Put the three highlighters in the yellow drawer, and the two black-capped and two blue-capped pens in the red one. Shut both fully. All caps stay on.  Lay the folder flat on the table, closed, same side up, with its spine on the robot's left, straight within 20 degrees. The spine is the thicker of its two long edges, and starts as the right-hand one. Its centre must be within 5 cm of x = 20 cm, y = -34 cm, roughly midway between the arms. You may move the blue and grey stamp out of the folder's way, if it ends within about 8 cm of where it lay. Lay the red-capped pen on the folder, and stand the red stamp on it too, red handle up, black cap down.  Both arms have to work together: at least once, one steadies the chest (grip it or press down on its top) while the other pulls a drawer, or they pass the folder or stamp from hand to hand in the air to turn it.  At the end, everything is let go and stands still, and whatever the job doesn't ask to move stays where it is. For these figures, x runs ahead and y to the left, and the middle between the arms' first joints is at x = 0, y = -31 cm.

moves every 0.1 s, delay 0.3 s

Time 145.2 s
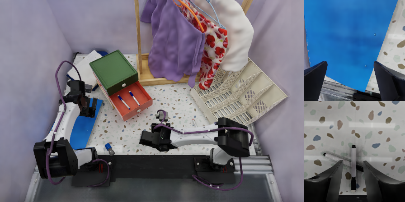C560 R514728330499572569600500501039 L410715352472589536595530500086

hold
hold
hold
R496501496499498501500
R493502493
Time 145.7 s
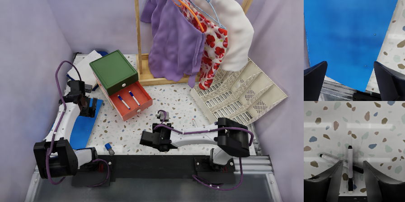C560 R516729330501572570600498501039 L410715352472589536595530500086

R493501493
R493501494
R495506499
R495510501
R495512502
R495513503
R494509502
R494508503
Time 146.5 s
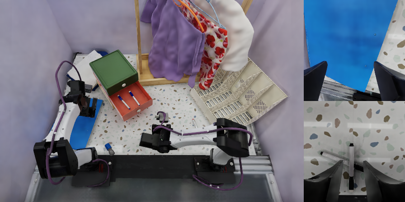C560 R515730329500572569600498502039 L410715352472589536595530500086

R495509504
R496511505
R496510504
R495506503
R494503502
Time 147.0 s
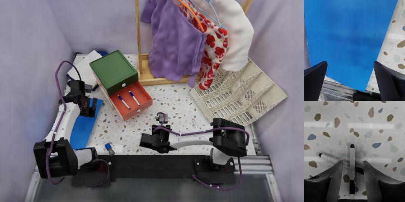C560 R515733329500572570600499501039 L410715352472589536595530500086

R495502501
R496503501
R496503500
R497503500
R498502499
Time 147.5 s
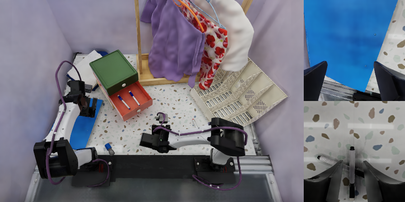C560 R515734330500572570600499501039 L410715352472589536595530500086

R498502499
R499501498
R499501498
hold
hold
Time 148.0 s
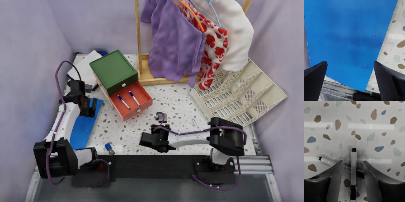C560 R514735330499572570600499502039 L410715352472589536595530500086

hold
hold
R500500500500499500460
R500500500501499500460
R500500500501499500475
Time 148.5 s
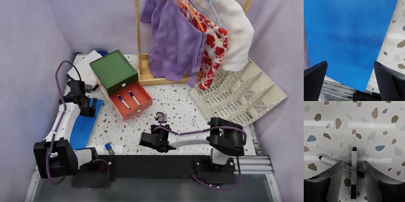C560 R514735330499572569600499503039 L410715352472589536595530500086

R500499500501500500492
R500499500501500500492
R500499500501500500492
R500486496
R500473492
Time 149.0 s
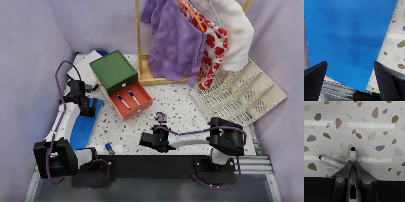C560 R514735330499572569600499503008 L410715352472589536595530500086

R491452496501496500492
R479431502502492502492
R467421514503488504492
R465422521503484502492
R466432527502482499492
R466438532502481498492
R462443535502480498492
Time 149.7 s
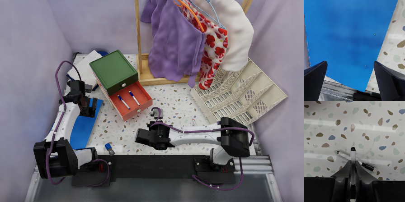C560 R507718331492571570599501511008 L410715352472589536595530500086

R458450536502478498492
R460462533501479497492
R463470530501480498492
R464473528501481499492
R472478519501485501492
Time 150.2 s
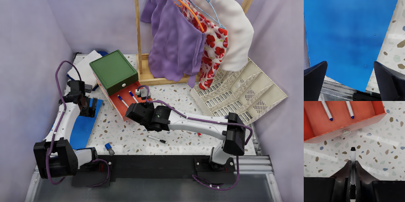C560 R492696345478568570596501529008 L410715352472589536595530500086

R469480521502486502492
R468483524502485503492
R460482531502484504492
R467484526502487505492
R466487527502487506492
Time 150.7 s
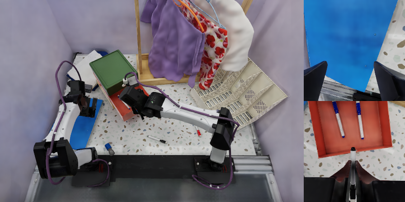C560 R483691355469569565589497545008 L410715352472589536595530500086

R466489524503486506492
R462488527503486507492
R469489523503489507492
R474492518503491507492
R477493514503493507492
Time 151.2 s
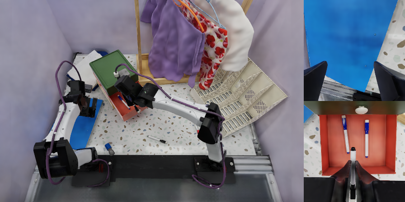C560 R474692365462570561583496556008 L410715352472589536595530500086

R477491513503494508492
R478492514503495508492
R480490513503496508492
R483486511503497508492
R483484510503498508492
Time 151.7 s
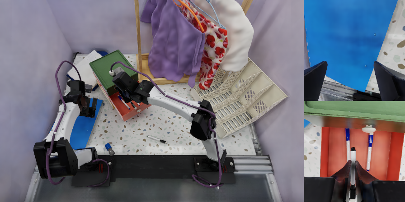C560 R469697370458570557578496562008 L410715352472589536595530500086

R483487510503498508492
R484490510503498507492
R484491510503498507492
R486490510502498507492
R487488508502498507492
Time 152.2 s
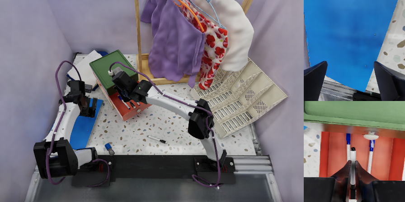C560 R467699372457570557577496563008 L410715352472589536595530500086

R488486507502499507492
R488484506503499507492
R487484506503499507492
R487484506503499507492
R489485505502499507492
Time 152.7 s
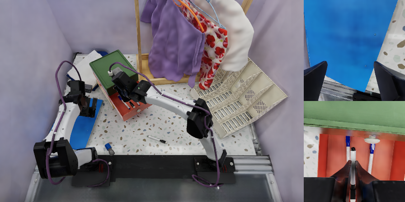C560 R466700373457570557577496564008 L410715352472589536595530500086

R492488504501499505492
R496494502501499503492
R499497501
hold
R502502499
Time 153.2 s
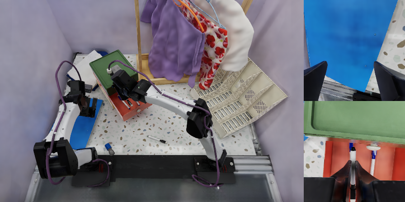C560 R463697374452566558577499564008 L410715352472589536595530500086

R502503499
R502503499
R502502499
R502502499
R502502499
R502502499
R502503499
R502502499
R502502499
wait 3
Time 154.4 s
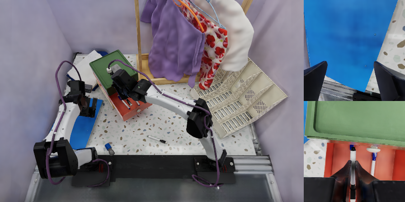C560 R463697375451565558576500564008 L410715352472589536595530500086

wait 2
R501505501
R502511502
R502515503
R501513505
R498508506502500504492
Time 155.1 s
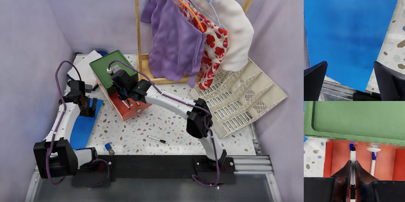C560 R463698374452566557576499565008 L410715352472589536595530500086

R497506506502500505492
R497506505502499505492
R497505505502499505492
R498505504503499505492
R499505504503499505492
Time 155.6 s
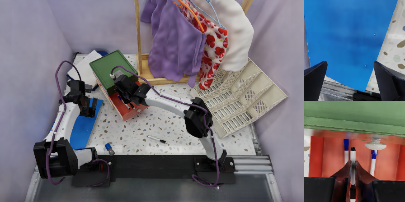C560 R466709375455569556577498564008 L410715352472589536595530500086

R499504503503499505492
R499502503503499505492
R499500503502500504492
R499500502
R500499501500500502515
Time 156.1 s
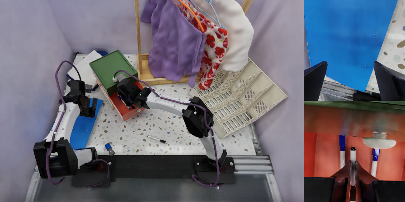C560 R467715375454568557577499564008 L410715352472589536595530500086

R500499500500500501515
R500499500500500501513
R499496500
R498495500
R498496500
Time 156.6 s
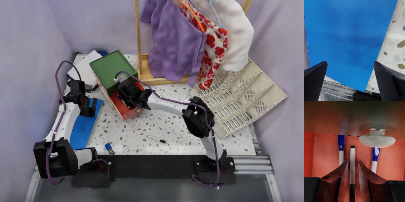C560 R467717376453567558577499564022 L410715352472589536595530500086

R498495501
R496483499
R494472498
R494456495
R493443493
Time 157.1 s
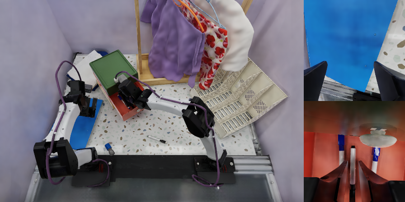C560 R467717376452566558577499564022 L410715352472589536595530500086

R497437489
R501436483
R512450472499498498500
R522464464499495497500
R529478462499494496500
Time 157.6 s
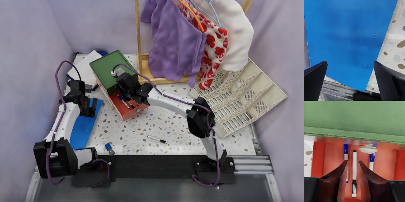C560 R465702377450564558576500565022 L410715352472589536595530500086

R532492461499492496500
R529502462499490497500
R529511460499489497500
R518507469500490499500
R514507472501490500517
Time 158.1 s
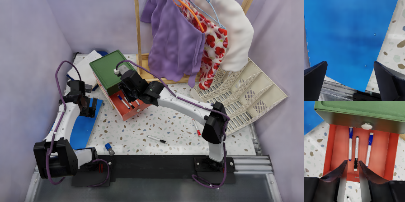C560 R474689366447564556573501568022 L410715352472589536595530500086

R513510473501489501517
R519519469501489500513
R514515473501490500500
R512514475501490502500
R511515476502490502500
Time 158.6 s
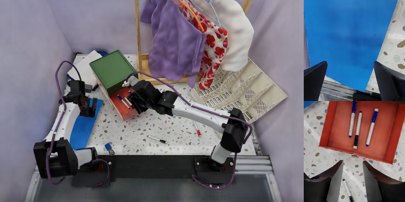C560 R485694354444567549566500575039 L410715352472589536595530500086

R517524472501489501500
R513519477501491501500
R511518477501490502500
R510519478501490502500
R515527474501489501500
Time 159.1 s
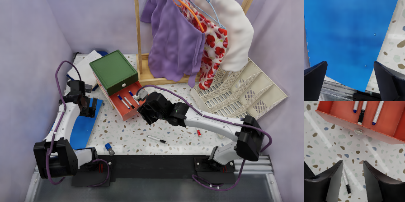C560 R495702344440567543558500581039 L410715352472589536595530500086

R511522478501491500500
R510522478501490501500
R509523478501490502500
R514530475501489501500
R511525479501491501500
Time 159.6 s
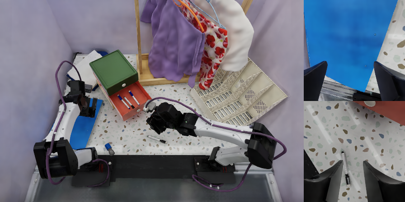C560 R503711336436567537551501586039 L410715352472589536595530500086

R507525481501490501500
R505527483501490502500
R506531481501490501500
R504525484500491501500
R496519491501493502500
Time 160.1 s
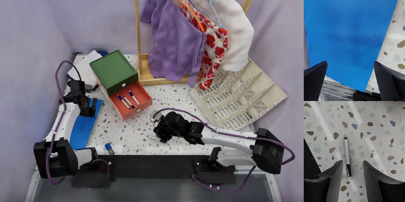C560 R510721328432566532543501590039 L410715352472589536595530500086

R489515497501495502500
R488517498501496501500
R491521497500497499500
R493519496500497499500
R494513497500497500500
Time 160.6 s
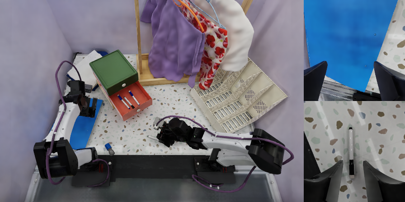C560 R512729325429565528537501593039 L410715352472589536595530500086

R494511498
R494512498
R495515498
R496517497499498498500
R497515497499498498500
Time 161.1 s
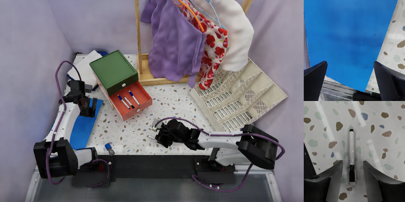C560 R510733325428564527536501593039 L410715352472589536595530500086

R497512497500498498500
R498509496
R499509496499498498500
R500509495499498497500
R500510495499498497500
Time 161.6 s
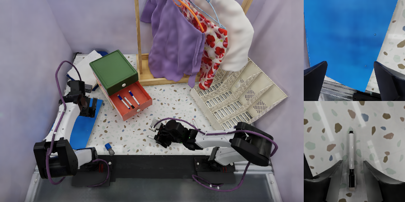C560 R509736326428563528536501593039 L410715352472589536595530500086

R501509495499498497500
R500505497
hold
hold
hold
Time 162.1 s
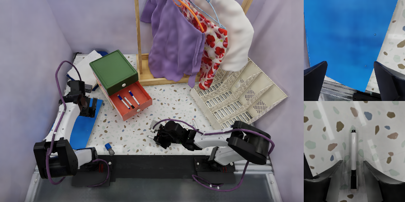C560 R509738325429565526535501594039 L410715352472589536595530500086

R500500500500500500460
R500500500500500500460
R500500500500500500475
R500500500500500500492
R500500500500500500492
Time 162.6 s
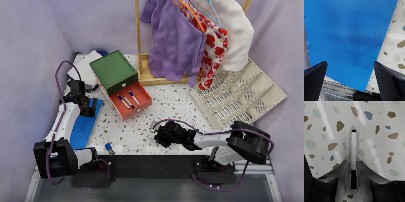C560 R509738324429565526534500594017 L410715352472589536595530500086

R500500500500500500492
R505488499
R509476498
R509455504500504500492
R504438512500507501492
R495431523500512500492
R493434529498515498492
R494444534497518496492
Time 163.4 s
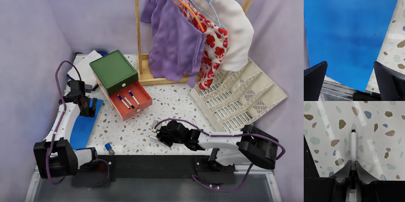C560 R510731324428564526534500594008 L410715352472589536595530500086

R494449538496520495492
R491454542496521495492
R488455546497522496492
R488464545498520497492
R489472544498519497492
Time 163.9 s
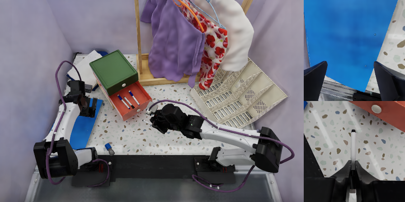C560 R502704335429561536546500589008 L410715352472589536595530500086

R490479542498518497492
R496485530498514498492
R494488532499514499492
R493489535499514499492
R485487544500516500492
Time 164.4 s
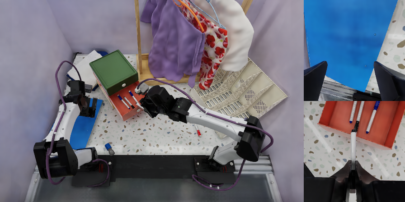C560 R492693350439564547561500579008 L410715352472589536595530500086

R491489536500513500492
R492495534500513500492
R494496532500513500492
R490495536501514500492
R495495530501512500492
